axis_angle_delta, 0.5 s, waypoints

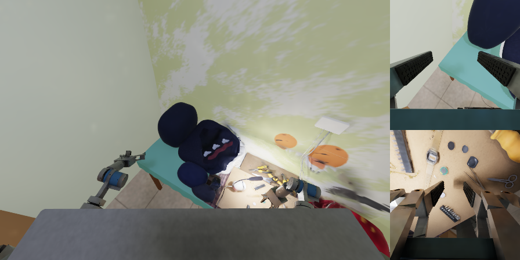R 283 -450 47, -1 -3 -100, -94 -33 2, 45. L 570 402 223, 75 1 -67, 1 -100 0, 93. Base. Camera 51 -1 1011, 69 0 -73, 0 -100 -1

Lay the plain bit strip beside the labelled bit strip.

right position: 11.9 -6.6 0.4; rotation: 0.77 -0.61 0.19 1.6; gripper: 4.7
base: 0.0 0.0 0.1
